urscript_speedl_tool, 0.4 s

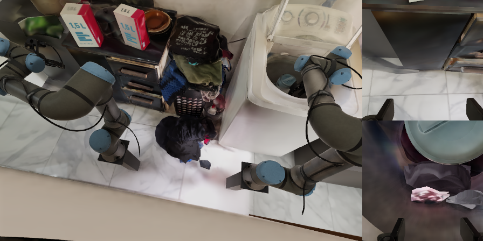R 698 915 595, -18 98 -11, 98 19 7, 69. L -738 815 731, 10 88 47, 98 -1 -20, 88. Camera 1681, 0 91 42, 100 0 0

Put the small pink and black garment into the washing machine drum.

speedl(in_tool([-0.023, -0.045, -0.227, 0.00, 0.00, 0.00]), a=5) # right
rq_move(57) # right
speedl(in_tool([0.000, 0.000, 0.000, 0.00, 0.00, 0.00]), a=5) # left
rq_move(0) # left
